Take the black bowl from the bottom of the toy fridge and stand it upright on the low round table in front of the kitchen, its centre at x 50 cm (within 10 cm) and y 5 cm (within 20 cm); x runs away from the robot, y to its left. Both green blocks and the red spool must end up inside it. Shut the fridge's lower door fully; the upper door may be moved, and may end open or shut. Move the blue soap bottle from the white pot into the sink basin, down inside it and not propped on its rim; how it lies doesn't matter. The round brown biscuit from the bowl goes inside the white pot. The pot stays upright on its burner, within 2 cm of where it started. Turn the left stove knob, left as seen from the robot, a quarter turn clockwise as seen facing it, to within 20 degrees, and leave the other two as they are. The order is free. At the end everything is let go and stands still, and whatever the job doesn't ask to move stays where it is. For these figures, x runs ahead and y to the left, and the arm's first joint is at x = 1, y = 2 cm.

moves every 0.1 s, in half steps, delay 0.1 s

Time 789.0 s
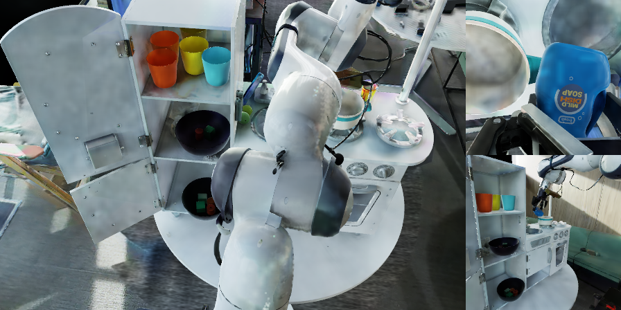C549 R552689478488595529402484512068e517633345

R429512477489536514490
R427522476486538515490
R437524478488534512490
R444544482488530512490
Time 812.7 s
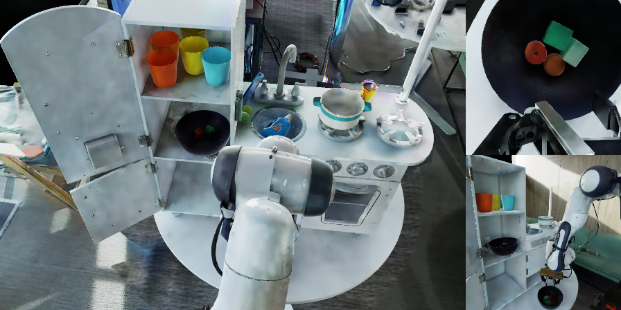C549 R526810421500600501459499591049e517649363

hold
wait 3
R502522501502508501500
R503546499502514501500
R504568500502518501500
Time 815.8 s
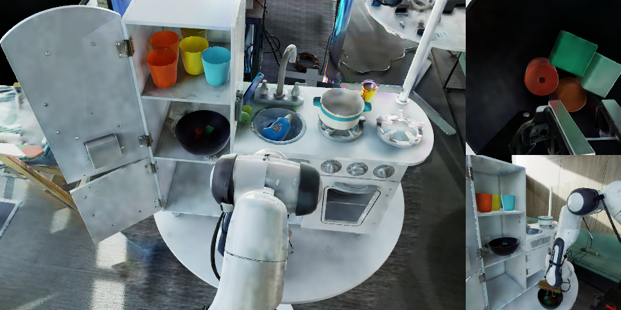C549 R524831418500600500468500595030e516666374

R496496498500500500470
R496496498500500500470
R496496498
hold
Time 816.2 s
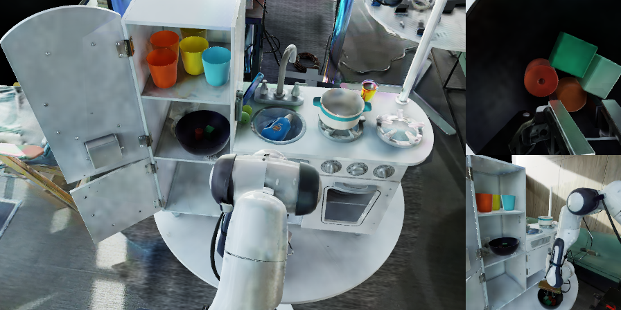C549 R524831418500600501469499595030e515666374

hold
hold
R502496501
hold
R504482502
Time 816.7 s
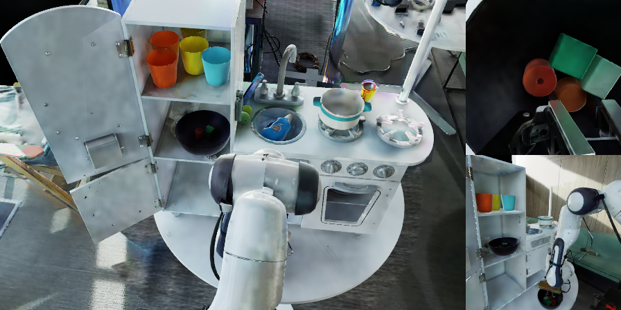C549 R524831418500600501469499595030e515665374

R506468501
R507448499
R510430498
R512408497
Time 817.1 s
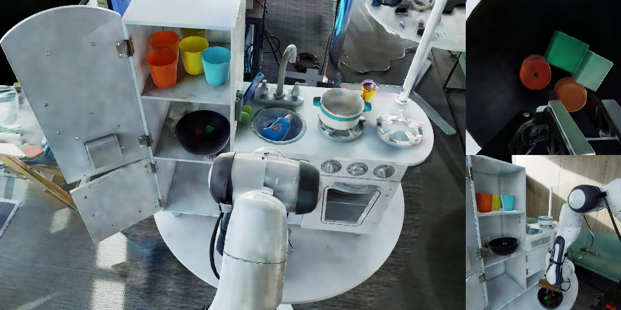C549 R524827419500600502469498595030e515662372

R513390495
R512412493
R510442489
R507474486495498502490
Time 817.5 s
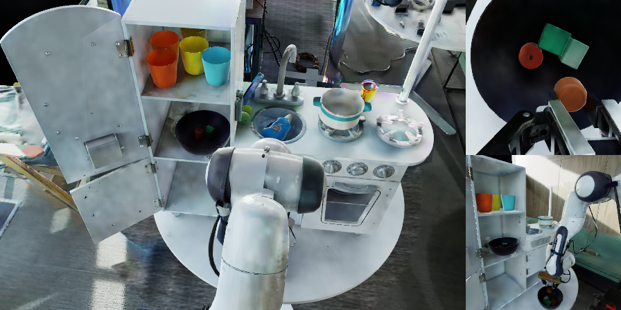C549 R525814420500600503470498595030e514653366

R507494486495498502490
R507504490495496502490
R507504495
R507502499
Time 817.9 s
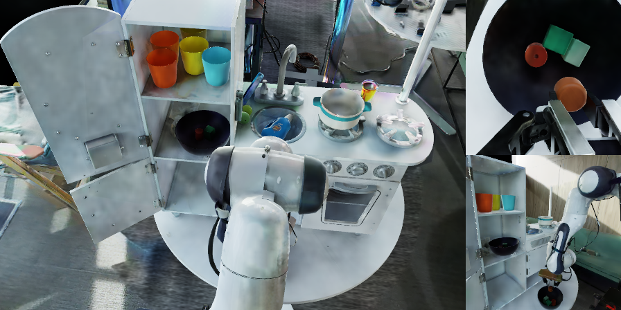C549 R525812418500600501470499595030e514650364

R503502504
R499500506
R497500507
R495500506
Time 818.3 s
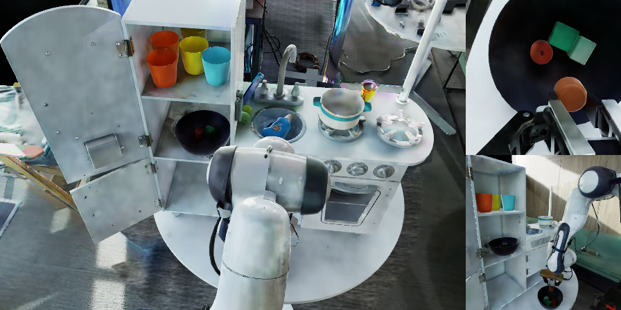C549 R526812418500600500468500595030e515650364

R497502505
hold
hold
hold
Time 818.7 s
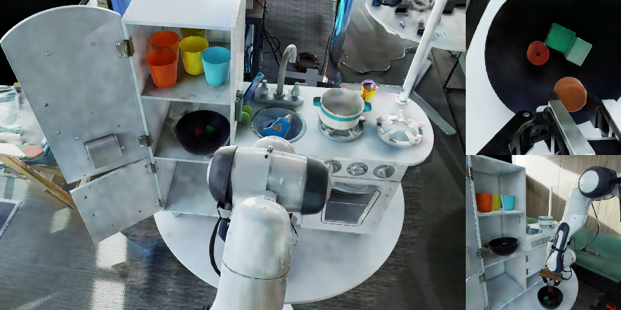C549 R526811419499600500468500595030e515649363

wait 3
R501470498504498497490
R504438497506494496490
R507390495512490494490
R508350488514486494490
R510324478515484492490
R508360470510488494490
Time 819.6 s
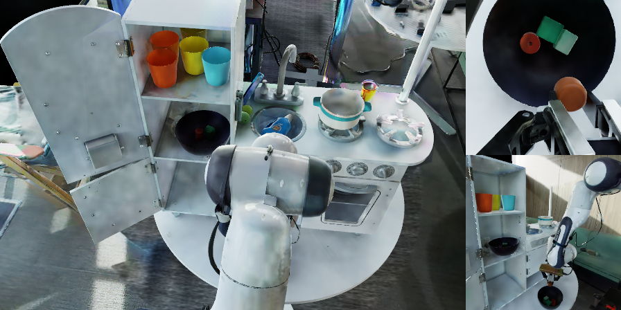C549 R527800421500600506464495593030e514642357

R508356466511486492490
R510356469509484491490
R517342475511480492490
R525328481511478492490
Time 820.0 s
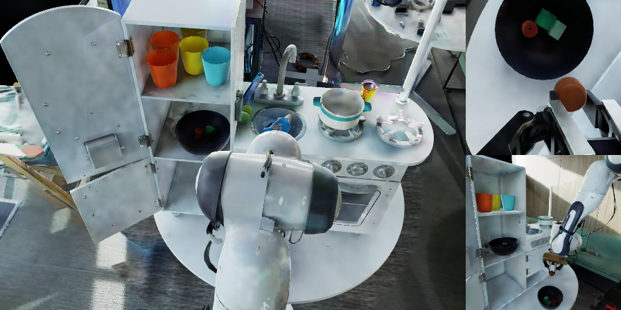C549 R529781421502599511458491590030e512630341

R529322485511474492490
R539322488508474493490
R544328492508472493490
R551334500505470494490
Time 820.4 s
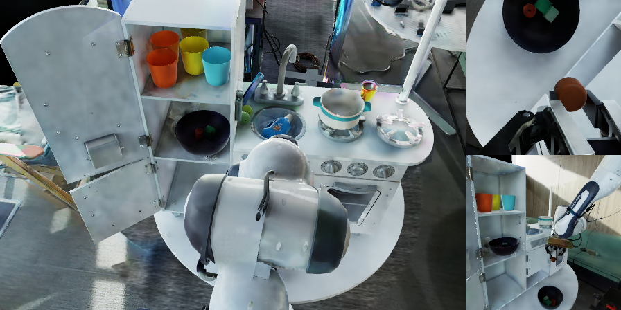C549 R533756422504599515447489584030e510622322

R555338511504470495490
R557342519504470497490
R561344525502468496490
R562348528502468496490
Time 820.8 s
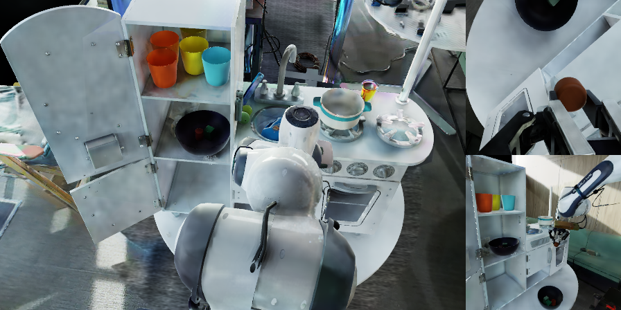C549 R541733424504598518434489574030e509619308

R564350533502468496490
R565354540502468496490
R568358548503468495490
R571366563503466495490
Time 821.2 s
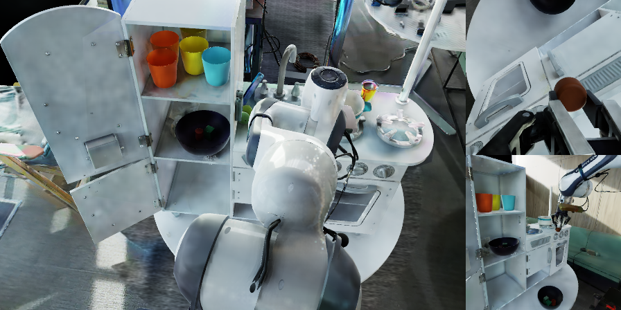C549 R549710428503598519422490562030e509619304

R576374577503464493490
R580394601504462491490
R584412621503460488490
R577442626503466488490
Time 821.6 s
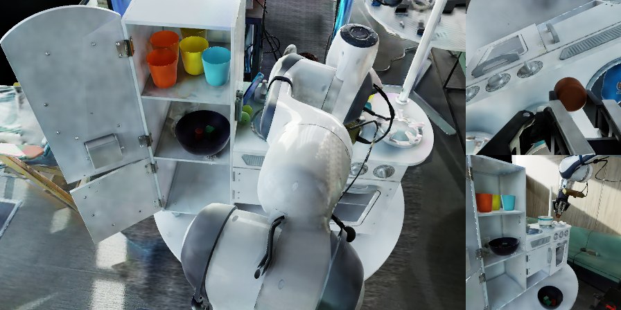C549 R558690436502597523411491545030e511619309

R570466627503470490490
R563482622503474490490
R553490597502482492490
R553494592503484490490
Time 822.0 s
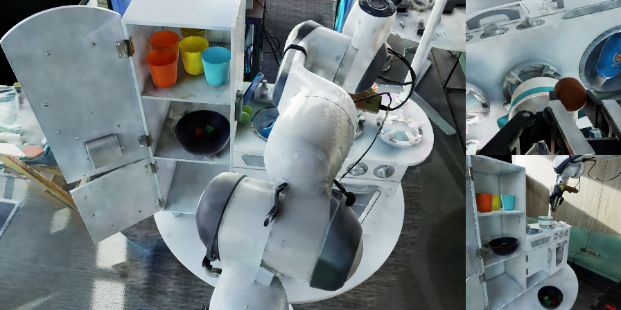C549 R566683451501597526405493530030e514622323

R553492592503482490490
R556492600504480491490
R549494586504486491490
R548518583504486491490
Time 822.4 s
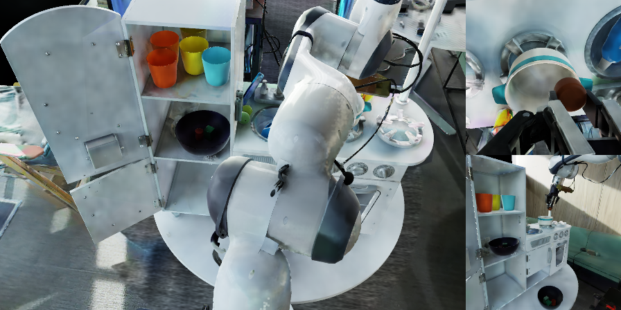C549 R571681463501596528402495520030e517627334

R545540582504486491490
R538540569503488493490
R531560555503494495490
R526574542503498495490
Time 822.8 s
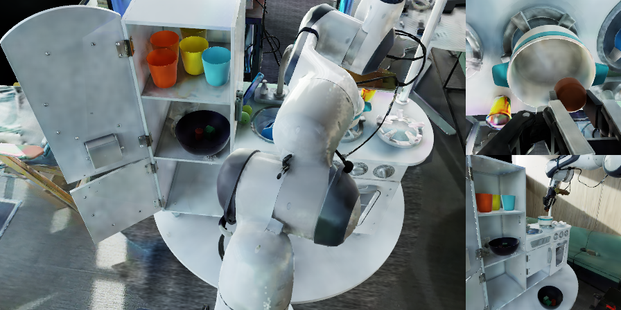C549 R575686471501596529401497512030e520632343

R520560532503500495490
R515568523505502494490
R512574517505502494490
R510578512506502496490
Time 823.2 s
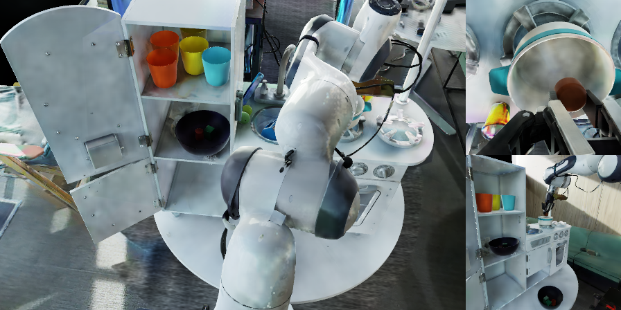C549 R576695474501596528401498511030e521635347

R507578508504502495490
R508560506504502495490
R508544506504502495490
R506526505506502496490
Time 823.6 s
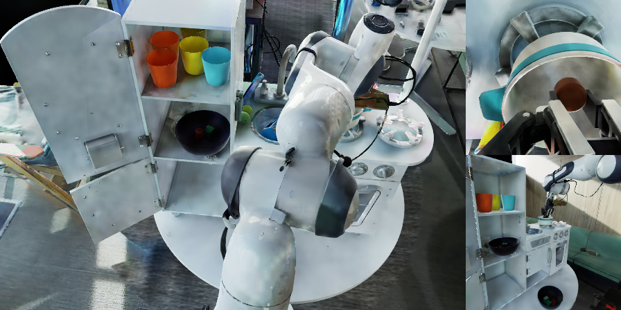C549 R577705475501596528401498510030e521636348

R507514508506502496490
R507510508506502496490
R508508506504504495490
R506508505504504495514
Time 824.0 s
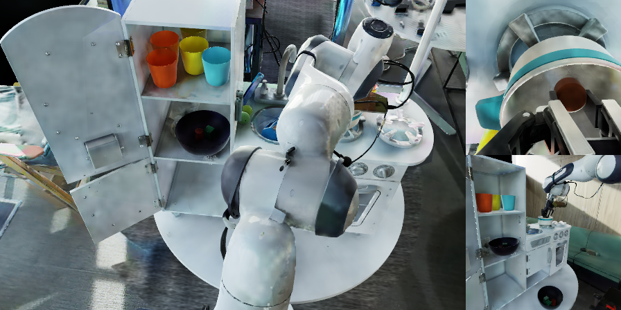C549 R577707475501596529401498510030e521636348

R506506505504504495514
R505506504504502497514
R505504504504502497507
R505502504
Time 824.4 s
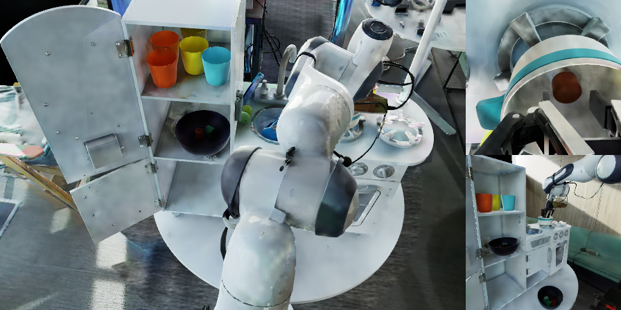C549 R577708475502596529401498511044e521636348

R504504502
hold
hold
hold
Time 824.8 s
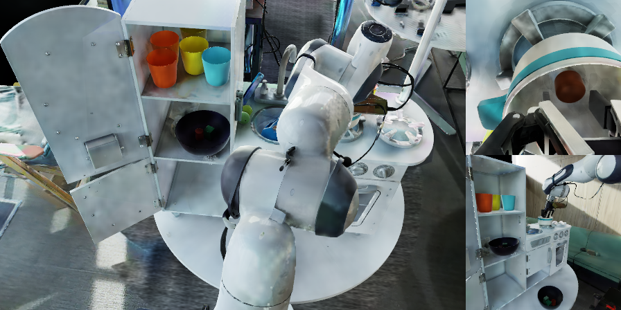C549 R578709476503595531401499511044e521636348

R499496497
R497496496
R497470496
R497444496
R495408493
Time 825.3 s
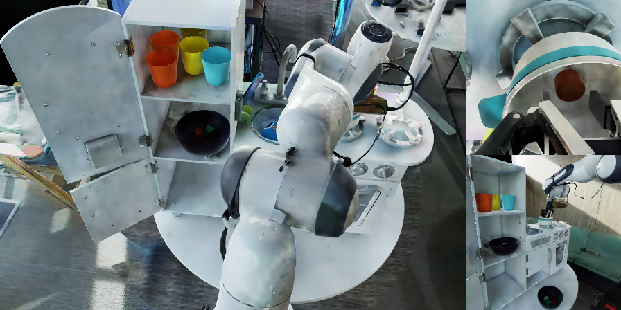C549 R578707476503595532401499511044e521635347

R491382487
R484364474
R479356461494502499500
R483398465494502499500
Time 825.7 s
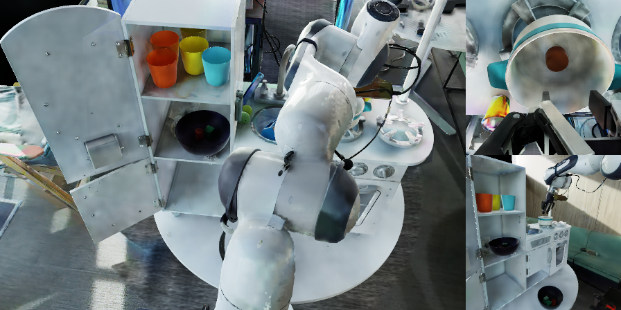C549 R576691475502594533401498511044e520633344

R491442478492502498500
R499484488492502498500
R504506495492502498500
R504510500492502498500
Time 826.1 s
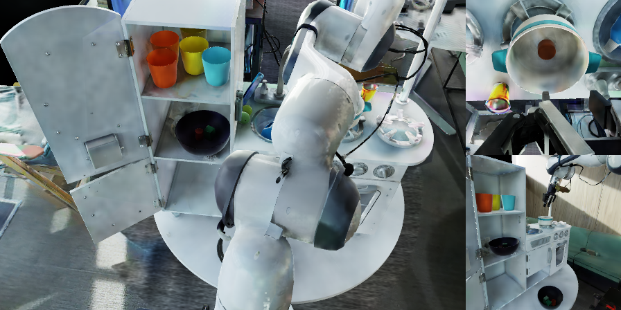C549 R573679471502594534401498510044e519630340

R504510500492502498500
R505506503495502497500
R506502505
R506498505
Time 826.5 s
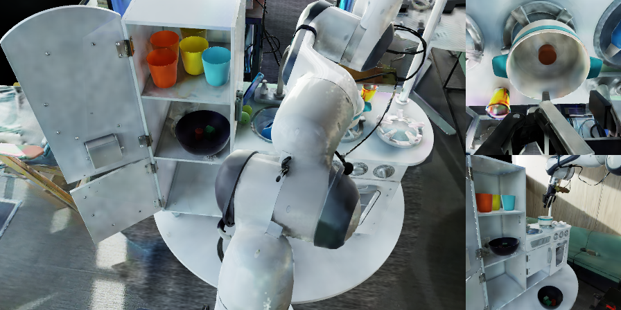C549 R573681471502595531401499511044e519630341

R505496503
R504496500
hold
hold
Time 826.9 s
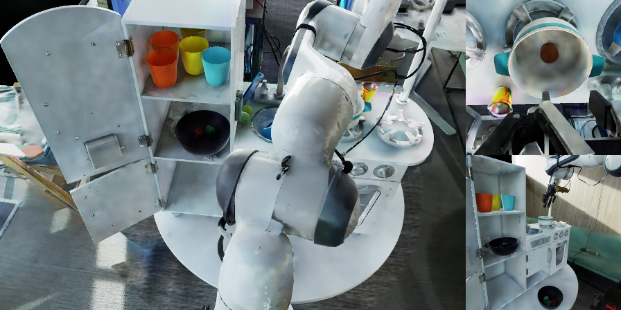C549 R574681471503595531401500511044e519631342

hold
hold
hold
R474508481497498496460
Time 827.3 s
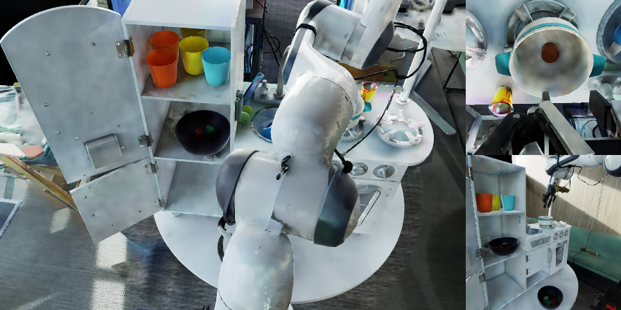C549 R574680471503595531401500511044e519631342

R451516463495494493460
R437520452494492490460
R423520438496490489469
R420518430497490488478
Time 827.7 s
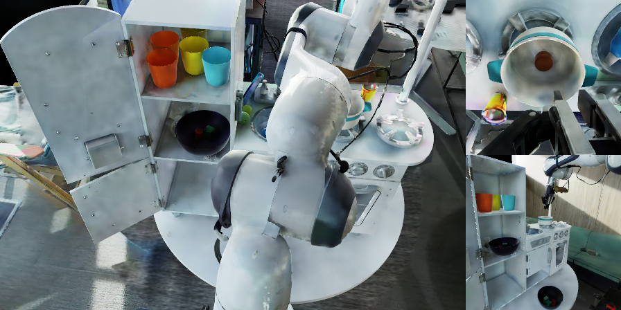C549 R569683469506596527400504509017e517629339

R418520422498490486488
R428518432501490489500
R424520432501490489500
R422522431501488489500
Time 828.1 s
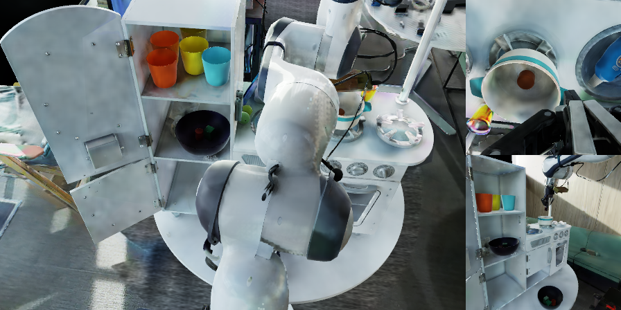C549 R560685461511597523401511504000e513625330

R415524428500488487500
R426520437501490489500
R424518437501490489500
R422520436501488489500
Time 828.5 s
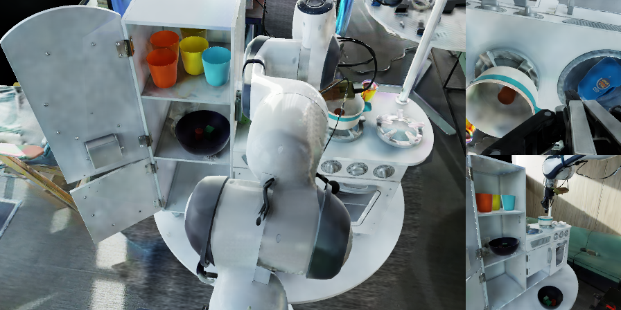C549 R550688453516597520401517499000e510621322

R418522431502488487500
R429518441503488490500
R425520439503488488500
R425520439503488488500
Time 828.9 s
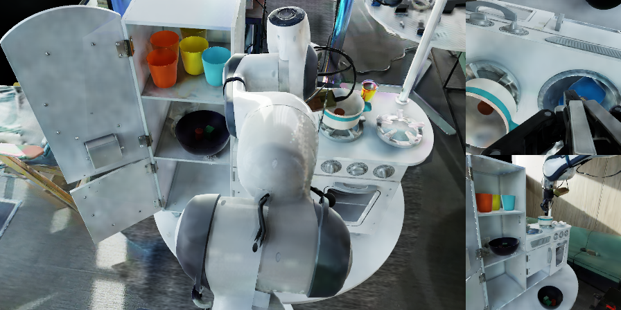C549 R540691446520596518403522493000e509620314

R418524436503486486500
R429520445503488488500
R426522446503486488500
R423526447505486489500
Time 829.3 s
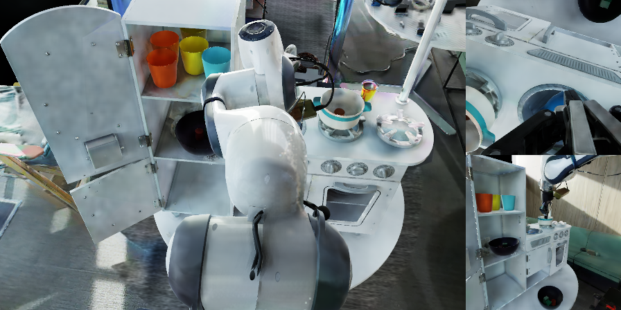C549 R530694439525595517405528488000e507619307

R417530446504484487500
R429526454505486489500
R426528455508484488500
R426530455508484488500
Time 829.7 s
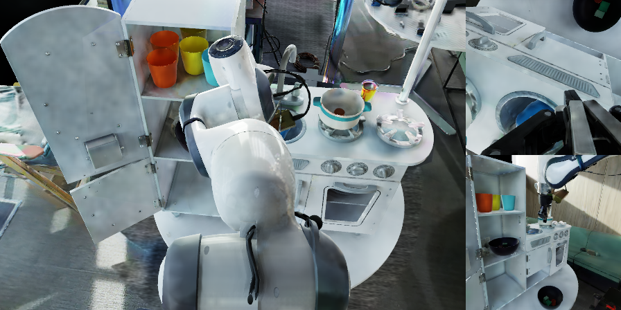C549 R519698433530594518407533482000e506618301

R419534452508482488500
R430530457507484490500
R428530461507484490500
R427532462510484489500
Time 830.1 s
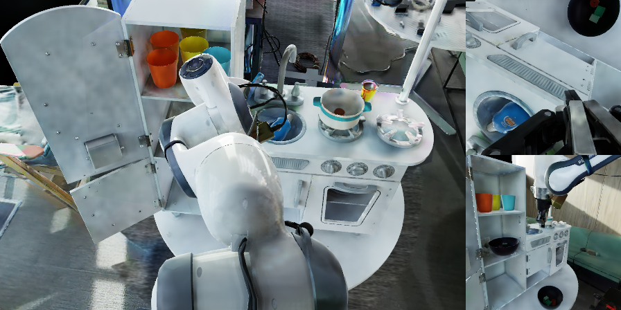C549 R509703428534592521411538475000e504619297

R418538463511482487500
R430532466509484491500
R428536465509482491500
R429536468509480491500
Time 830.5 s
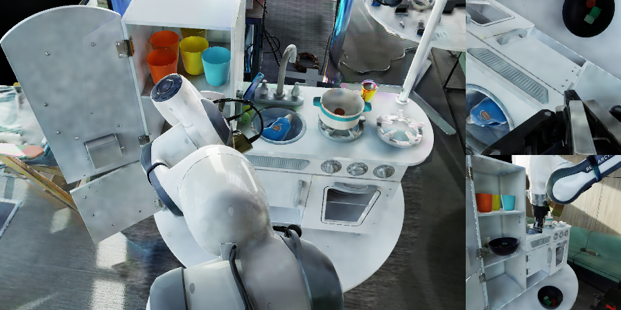C549 R498708425537590524415543470000e503619295

R422540469512480490500
R433534472511482492500
R431538473511482492500
R427540476511480492500
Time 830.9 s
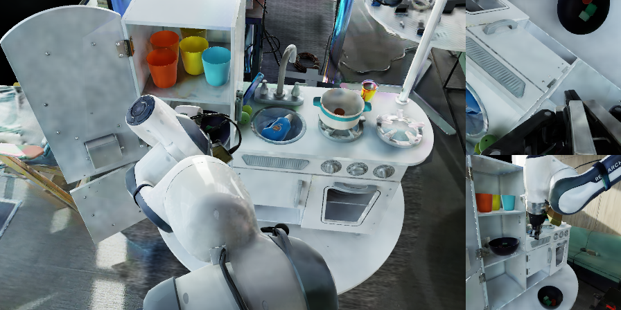C549 R488713422539587530420548464000e502619294

R420546477512478490500
R430542479510482494500
R428546483510482494500
R426550487510480494500
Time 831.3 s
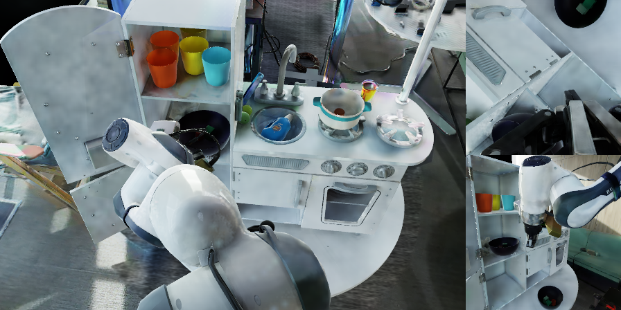C549 R477719419541584537426554460000e500619295

R417556489511478492500
R428550487509480495500
R424554488509480495500
R423554489509478495500
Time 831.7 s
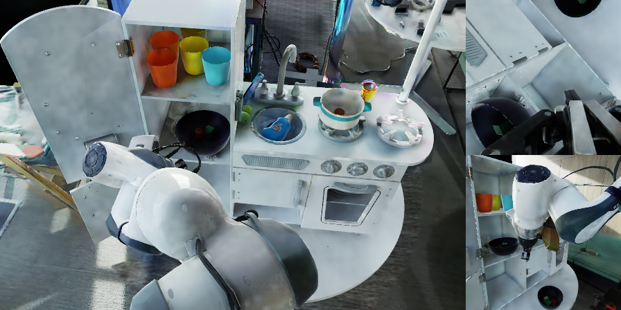C549 R467725418541580544432559456000e498619299

R416558490510476494500
R427552489506480496500
R422552491506480496500
R418552496508478497500
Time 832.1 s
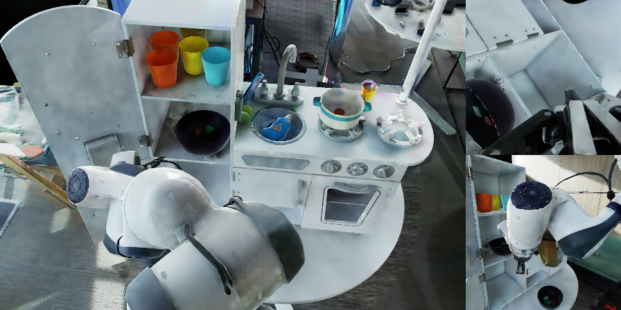C549 R457731417541576551439564453000e495619304

R409556496509476495500
R421550493505480498500
R421552493506482496500
R420552495507482495500
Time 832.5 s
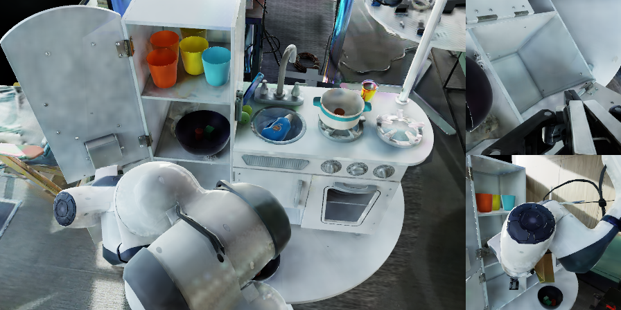C549 R447738416536572559446568450000e493620313

R412556493508480493500
R422550491505482494500
R419552492505482494500
R417552493507482495500
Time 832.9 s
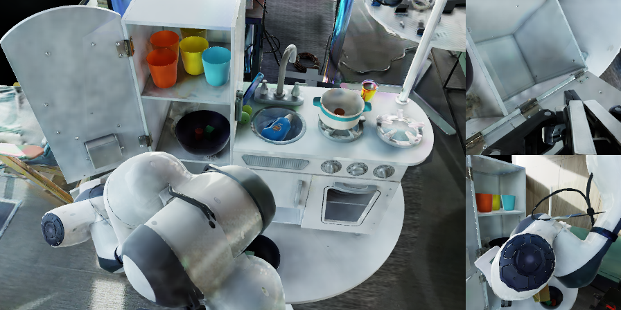C549 R436745416533568565453572449000e489623322

R410556492508480493500
R423550489505482494500
R419554488505482494500
R417554489505480494500
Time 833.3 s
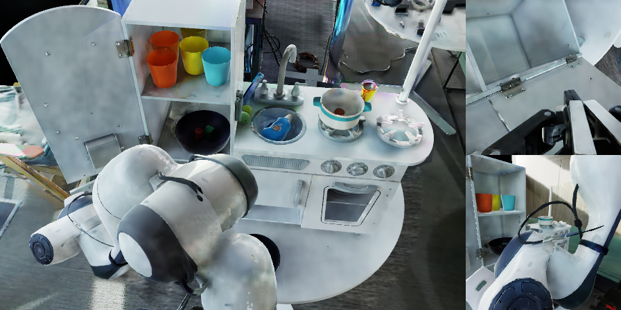C549 R426751416530563571461576449000e485627332

R410558488508478493500
R424550488504482495500
R424554488504482495500
R421554488505482494500
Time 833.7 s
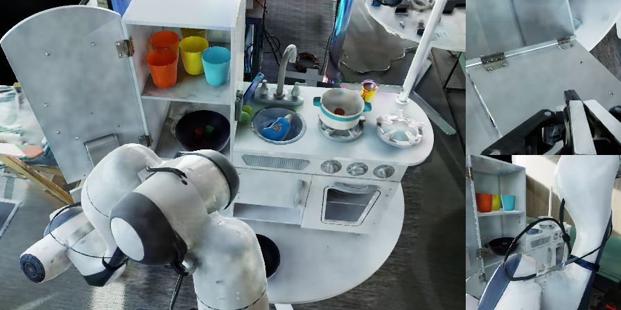C549 R415758415525559577469580449000e479633340

R414558489506480492500
R427552489505482494500
R426554488505482494500
R423556489505482494500
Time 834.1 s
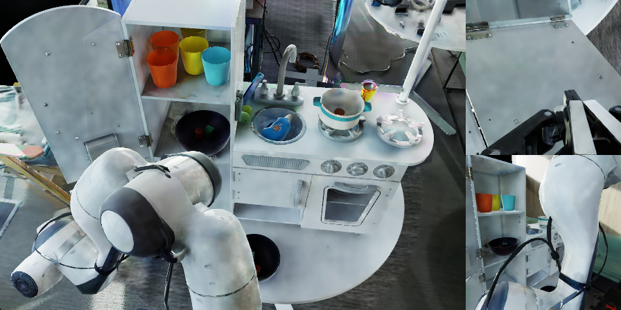C549 R404764415520554581477583450000e472641346

R416558490506480492500
R427550489505482494500
R427554491506482492500
R423556494506480492500
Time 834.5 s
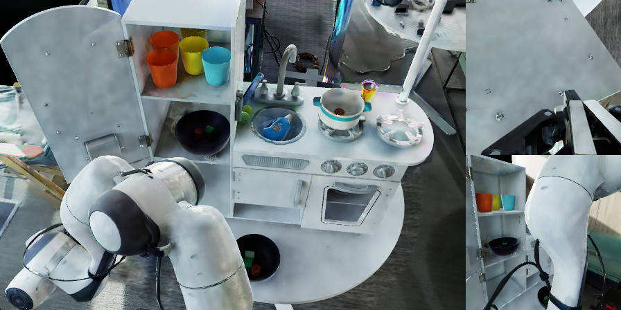C549 R394771414514550585484586452000e465649350

R418558496507478490500
R429552495504482491500
R431554509505480489500
R432554525508478488500
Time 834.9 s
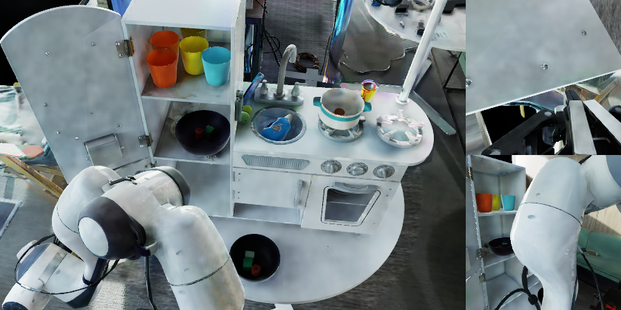C549 R383778415507545589490589455000e458657352

R429558537511476487500
R444556555512478490500
R456554568511482492500
R468548571508484493500
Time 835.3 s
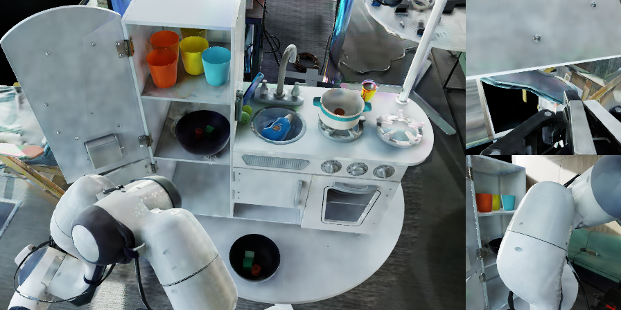C549 R375784422500538592497592462000e453666354

R481542575507484495500
R489540577504484495500
R494534557502486496500
R514528536497490496500
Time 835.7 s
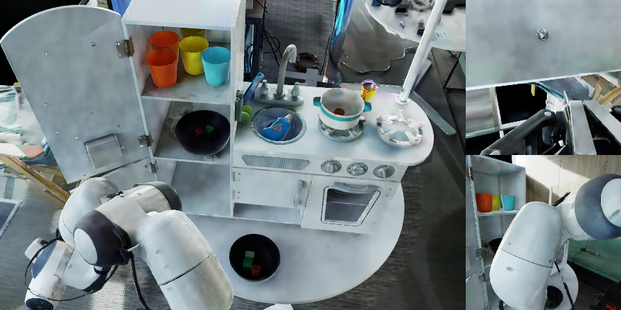C549 R374788435495530595501595470000e451674357

R532524516494492499500
R546520487493496501500
R558516463491498500500
R559512433491500500500
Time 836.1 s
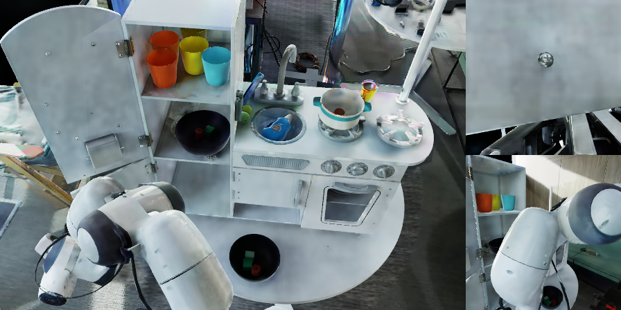C549 R377791440493528596502596472000e452676359

R556502412491502500500
R560494398494504499500
R562488390494506499500
R553486410494506499500
